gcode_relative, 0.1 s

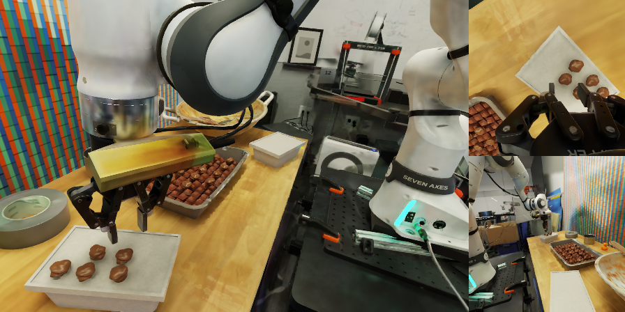R 449 441 123, 2 2 -100, 38 92 3, 38. Camera 194 665 417, 34 -83 -44, -90 -42 11

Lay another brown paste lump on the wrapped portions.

G91 G1 X0.0 Y0.0 Z0.0 A0.0 B0.0 C0.2 S38.0
